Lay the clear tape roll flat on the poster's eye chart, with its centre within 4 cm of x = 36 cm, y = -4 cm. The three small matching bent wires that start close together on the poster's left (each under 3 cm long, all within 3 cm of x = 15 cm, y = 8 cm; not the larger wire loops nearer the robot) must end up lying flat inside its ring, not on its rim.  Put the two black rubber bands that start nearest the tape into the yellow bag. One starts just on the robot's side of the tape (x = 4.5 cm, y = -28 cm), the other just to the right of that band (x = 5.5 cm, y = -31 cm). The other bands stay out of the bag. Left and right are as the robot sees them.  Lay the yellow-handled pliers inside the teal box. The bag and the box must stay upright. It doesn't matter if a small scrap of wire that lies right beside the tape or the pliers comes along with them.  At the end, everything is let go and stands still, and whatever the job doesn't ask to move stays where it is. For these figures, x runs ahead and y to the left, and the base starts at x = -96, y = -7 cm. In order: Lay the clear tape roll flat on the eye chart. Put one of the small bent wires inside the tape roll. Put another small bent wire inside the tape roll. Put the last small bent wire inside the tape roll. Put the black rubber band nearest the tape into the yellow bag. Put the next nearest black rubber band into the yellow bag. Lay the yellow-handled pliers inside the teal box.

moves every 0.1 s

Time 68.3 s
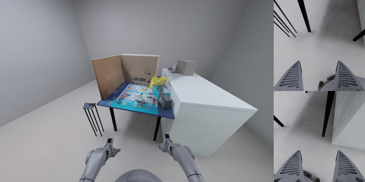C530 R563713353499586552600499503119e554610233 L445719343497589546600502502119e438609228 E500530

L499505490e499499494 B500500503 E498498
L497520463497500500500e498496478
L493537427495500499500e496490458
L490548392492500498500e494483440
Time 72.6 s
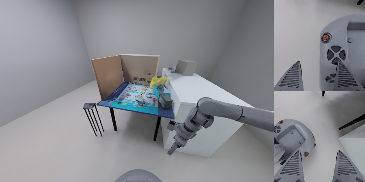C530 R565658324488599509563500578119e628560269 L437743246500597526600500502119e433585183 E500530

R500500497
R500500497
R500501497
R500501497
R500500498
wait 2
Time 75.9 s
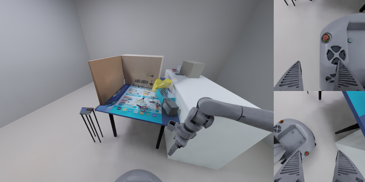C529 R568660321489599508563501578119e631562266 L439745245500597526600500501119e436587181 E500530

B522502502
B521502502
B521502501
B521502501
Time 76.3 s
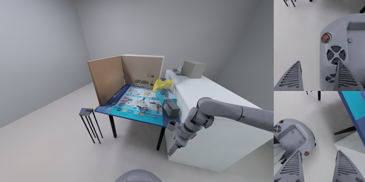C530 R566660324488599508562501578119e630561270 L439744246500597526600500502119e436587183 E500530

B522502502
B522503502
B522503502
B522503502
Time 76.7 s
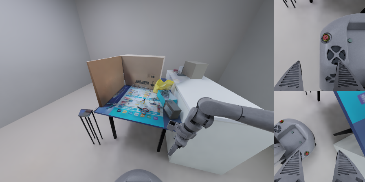C530 R564656324489599508563501577119e627558269 L435741248500597526600500501119e432583184 E500530

B522502502
B522502502
B522502502
B522502501
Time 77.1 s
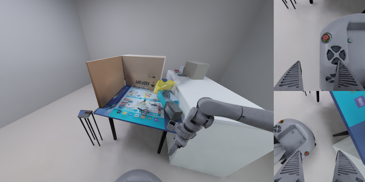C529 R568658323489599508563501578119e631560269 L439743247500597526600500501119e436585183 E500530

B522502501
B522502502
B521502502
B521502502
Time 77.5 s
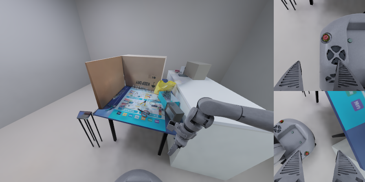C529 R565658322489599509563501577119e627560267 L436743247500597526600500500119e432586183 E500530

B521502502
B522502502
B522502502
B522503502
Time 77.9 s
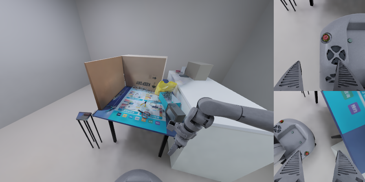C530 R562661320489599509564501577119e624563265 L432746246500597526600500500119e428588182 E500530

B522503502
B522503501
B522502501
B522502502
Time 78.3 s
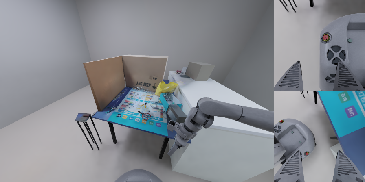C529 R563654325488599508563501578119e626556271 L434739249500597526600500501119e431581185 E500530

B522502502
B522502502
B522502502
B522502502
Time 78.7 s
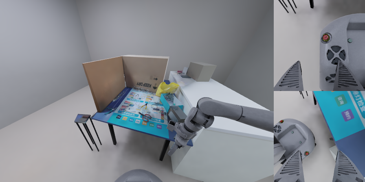C530 R564658324488599508562501578119e628560270 L437743247500597526600500502119e434585183 E500530

B522502502
B522502502
B522502501
B521502501
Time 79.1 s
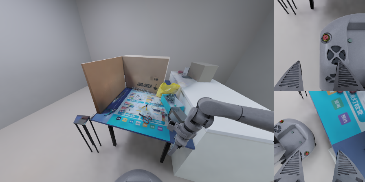C530 R566663319489599508563501577119e629565264 L437748244500597526600500501119e434591180 E500530

B521502502
B521503502
B522503502
B522503502
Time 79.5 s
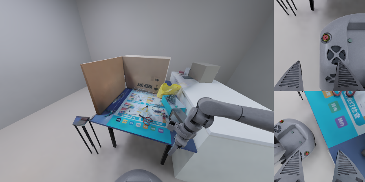C530 R563660325488599508563501578119e626562271 L435745249500597526600500501119e431587186 E500530

B522502502
B522502502
B522502501
B522502501
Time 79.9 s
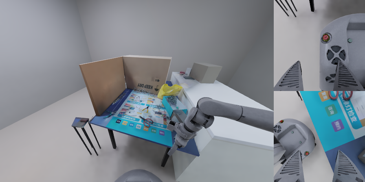C529 R560658321489599509564501577119e622560266 L430743248500597526600500499119e425585184 E500530

B522502502
B522502502
B522502502
B522502502
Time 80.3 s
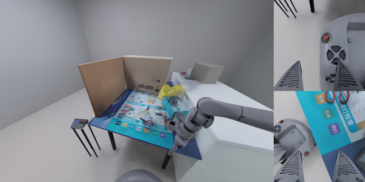C529 R564655324489599508563501578119e627556269 L435739249500597526600500501119e431582185 E500530

B522502502
B522502501
B522502502
B522502502
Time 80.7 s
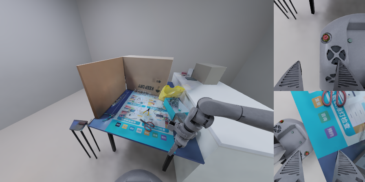C529 R567658324489599509564501577119e629560269 L438743250500597526600500500119e433585186 E500530

B522502502
B522502502
B521502502
B521503501
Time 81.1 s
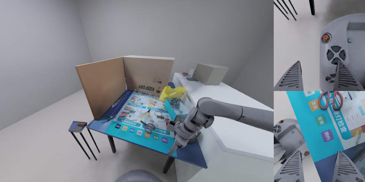C530 R568663321488599508563501578119e631564267 L439747245500597526600500501119e436590181 E500530

B521503502
B522503502
B522502502
B522502502
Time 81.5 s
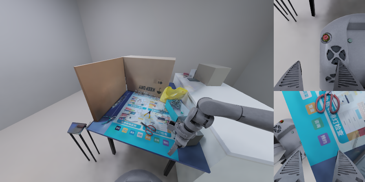C529 R562655324488599508563501578119e625557269 L434740248500597526600500501119e430583184 E500530

B522502502
B522502501
B522502501
B522502502
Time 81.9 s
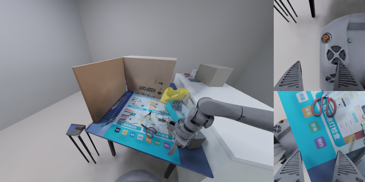C530 R564658324488599508563501578119e628560270 L436743247500597526600500502119e433586183 E500530

B522502502
B522502502
B522502502
B522502502
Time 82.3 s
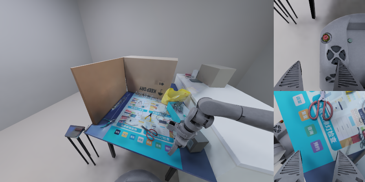C530 R565659323488599508563501578119e629560269 L437743247500597526600500501119e434586183 E500530

B522502502
B522502501
B522502501
B522502502
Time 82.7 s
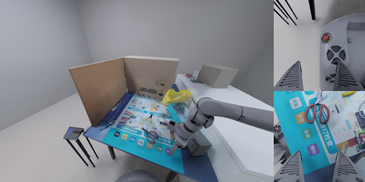C529 R567655323489599509564501577119e629557268 L437740248500597526600500500119e433582185 E500530

B522502502
B522503502
B522503502
B522502502
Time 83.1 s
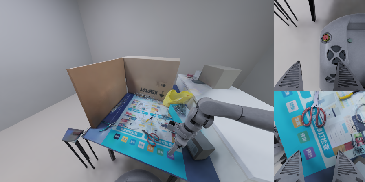C529 R565657324488599508562501578119e629558270 L437741247500597526600500502119e434584184 E500530

B522502502
B521502502
B521502502
B521502502
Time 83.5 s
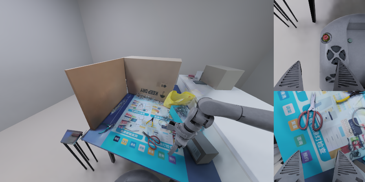C530 R565656321489599509564501577119e627558266 L435741247500597526600500500119e431584183 E500530

B522502501
B522502501
B522502502
B522502502
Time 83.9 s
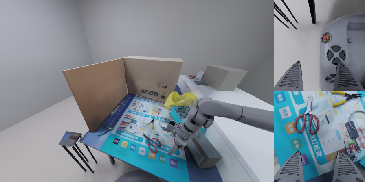C528 R563654322489599508563501578119e626555268 L434738246500597526600500501119e431581183 E500530

B522502502
B522502502
B522502502
B522502501
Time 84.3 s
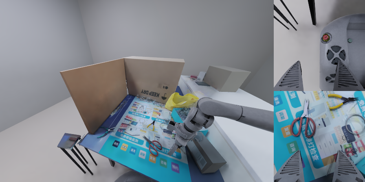C529 R565658324488599508563501578119e628560270 L437743248500597526600500501119e433585184 E500530

B522502501
B522502502
B522503502
B522503502
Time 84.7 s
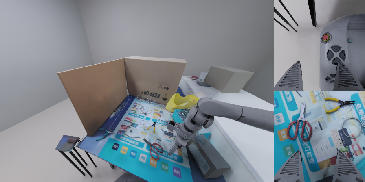C530 R564656326488599508563501578119e627558272 L436741250500597526600500501119e432583186 E500530

B522503502
B522502502
B522502501
B522502502
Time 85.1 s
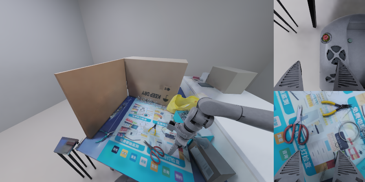C529 R567659321489599508563501578119e630560266 L438743245500597526600500501119e435586181 E500530

B522502502
B522502502
B522502502
B522502502
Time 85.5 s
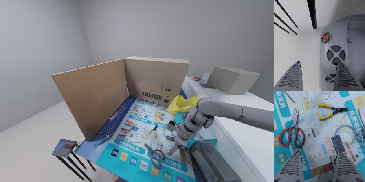C530 R564658325489599508563501578119e627560271 L435743250500597526600500501119e431585186 E500530

B522502501
B522502501
B521502502
B521502502
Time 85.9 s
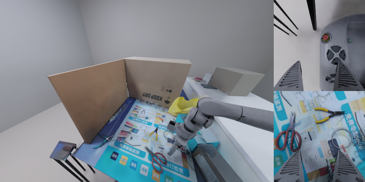C530 R564662321488599508563501578119e628564267 L436747245500597526600500501119e433590181 E500530

B521502502
B522502502
B522502502
B522502502
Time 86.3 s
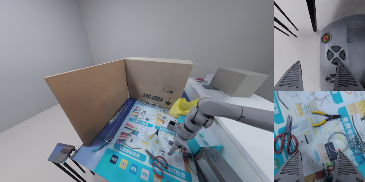C530 R567658324489599508563501577119e630560270 L438743249500597526600500501119e434585185 E500530

B522502502
B522502501
B517502501
B512502501
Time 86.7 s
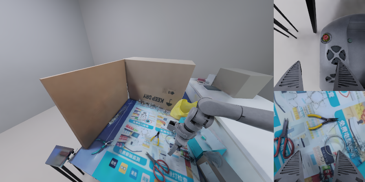C529 R565658322488599508563501578119e628560268 L436743246500597526600500501119e433585182 E500530

B507502500
hold
hold
hold
hold
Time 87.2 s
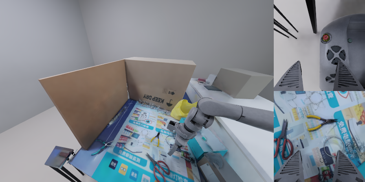C529 R564657321489599508563501578119e627559267 L436741245500597526600500501119e432584182 E500530

R500501501500500500460
R500502501500500500460
R501503502500500500460
R501503502500500500460
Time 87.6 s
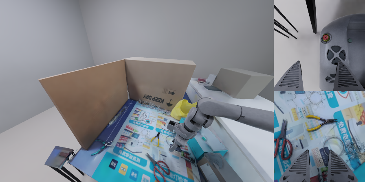C529 R564657322488599508563501578053e627559267 L436741245500597526600500501119e432584182 E500530

R500503502500500500460
R500503501500500500483
R500503501e501495502
R500503501e501494502
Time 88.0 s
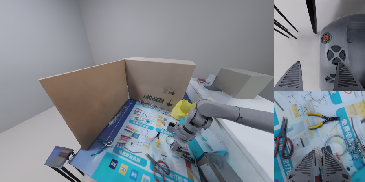C529 R564659320489599507562502578024e627559267 L436741245500597526600500501119e432584182 E500530

R500496511
R500498507
R500500503
R499500502
R499500502
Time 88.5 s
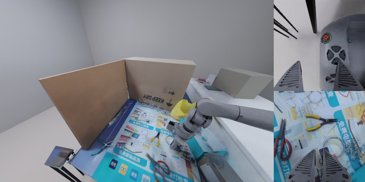C529 R564659322489599508563501578024e627558268 L436741245500597526600500501119e432584182 E500530

hold
hold
R500506506e498504502
R501518515e494510506
R500521515e493512507
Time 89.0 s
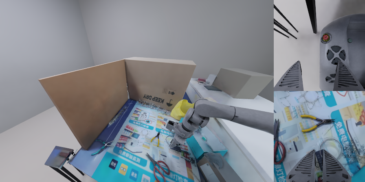C529 R565663327489599509563500578024e626560269 L436741245500597526600500501119e432584182 E500530

R498512506e496507504
R497504499
R499501498
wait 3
R499502499
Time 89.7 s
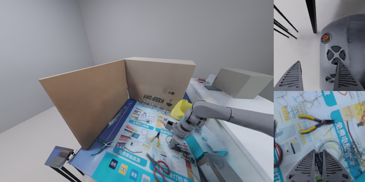C529 R565665328489599509563501578024e625561270 L436741245500597526600500501119e432584182 E500530

R500503499
R500502500500500500476
R500501500500500500476
R500500500500500500495
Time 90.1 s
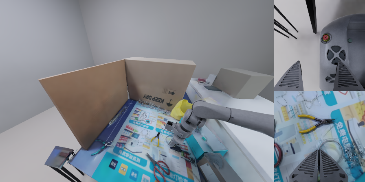C529 R565665328489599509563501578002e625561270 L436741245500597526600500501119e432584182 E500530

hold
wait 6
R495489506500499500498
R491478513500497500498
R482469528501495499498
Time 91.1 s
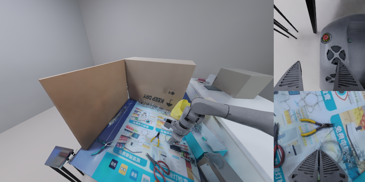C529 R562661330488599507561501579002e623560275 L436741245500597526600500501119e432584182 E500530

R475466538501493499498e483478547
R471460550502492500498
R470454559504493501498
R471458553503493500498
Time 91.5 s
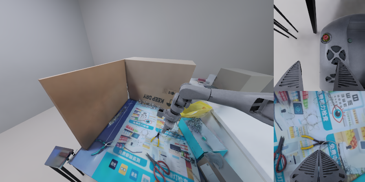C529 R551649345487599505552502585000e615552293 L436741245500597526600500501119e432584182 E500530

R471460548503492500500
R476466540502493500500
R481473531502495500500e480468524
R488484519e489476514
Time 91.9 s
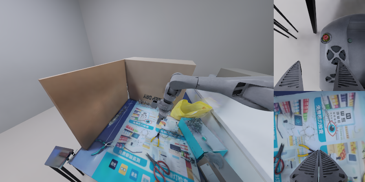C529 R543639358487599505545501589000e607542304 L436741245500597526600500501119e432584182 E500530

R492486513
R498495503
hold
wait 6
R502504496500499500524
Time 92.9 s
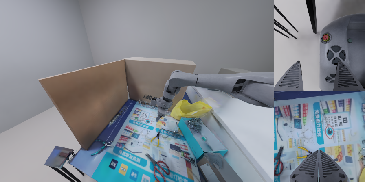C529 R542637359487599506545500589003e607539304 L436741245500597526600500501119e432584182 E500530

R505508493500497500524
R507509492500496500517
R507508492500497501500e511488492
R507508493501497501500e512487491
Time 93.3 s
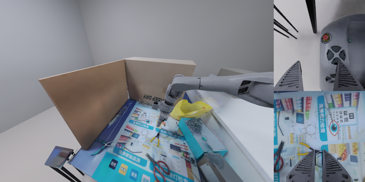C529 R545642355486599504541502591023e610538301 L436741245500597526600500501119e432584182 E500530

R505503498503496501500
R506506496502496501500
R505505495
R505505495500498501500
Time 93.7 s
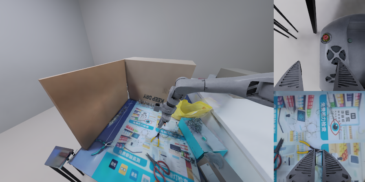C529 R547644353484599505537501593023e614537298 L436741245500597526600500501119e432584182 E500530

R506508494501496501500e508494492
R507509492501496501500e508494491
R505504497502496501500
R506507494501496501500
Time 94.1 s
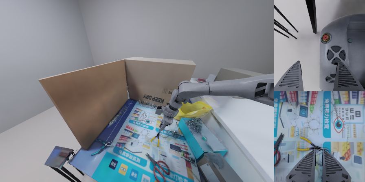C529 R550648350483598505532501595023e617536295 L436741245500597526600500501119e432584182 E500530

R507509492500496501500
R507508493501497501500
R506507493501497501500
R504505495
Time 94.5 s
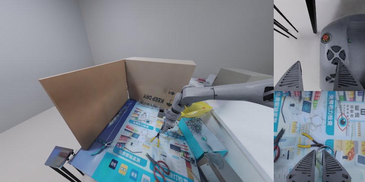C529 R552652346482598505528501596023e620537291 L436741245500597526600500501119e432584182 E500530

R503505496500498500500
R504506495501497500500
R504506494500497500500
R504505494500498501500
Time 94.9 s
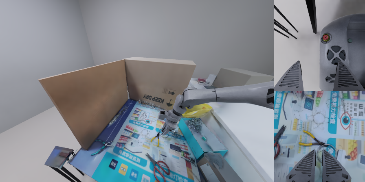C529 R554654345481598504525501597023e621538289 L436741245500597526600500501119e432584182 E500530

R504505496501498501500
R503505496
R502504496500498500500
R503504496
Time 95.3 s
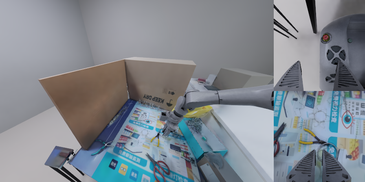C529 R555656343480598505524500597023e623538286 L436741245500597526600500501119e432584182 E500530

R502504496500498500500
R502503496
R502503496
R502503497500498500500
